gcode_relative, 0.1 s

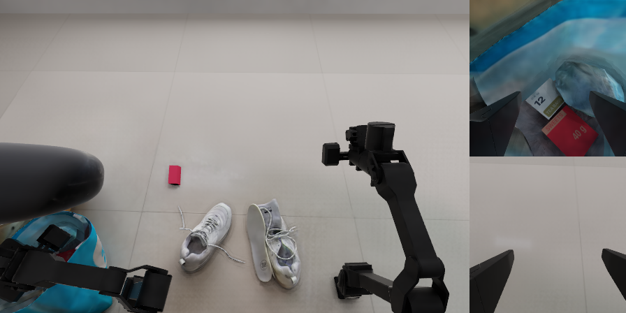R 358 -313 285, 77 0 -64, 0 -100 0, 86. L 97 596 194, 34 58 -74, 86 -50 1, 65. Camera -87 34 954, 54 -1 -84, -4 -100 -2

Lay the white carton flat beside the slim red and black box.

T2 G91 G1 X1.1 Y2.5 Z-9.3 A-0.4 B-0.2 C-0.2 S66.3
